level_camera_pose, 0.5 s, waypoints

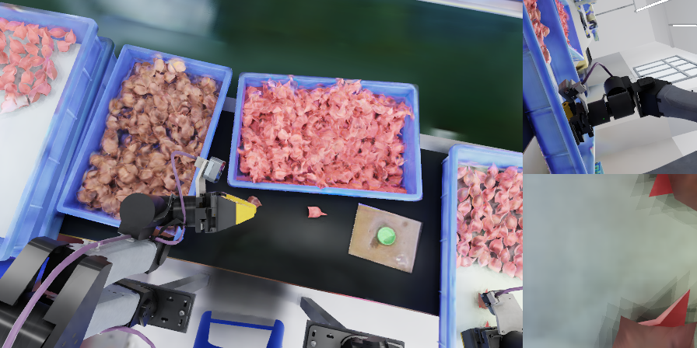R 471 750 -164, -4 100 0, 100 4 8, 58. L -23 589 83, 100 -5 0, -5 -97 -24, 49. Camera 772, 0 97 25, 100 0 0
R618687209496600500600504508058 L494647271600495500495403476049

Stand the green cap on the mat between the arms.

R615671213501600499597500526058 L482646275597495523500402478050
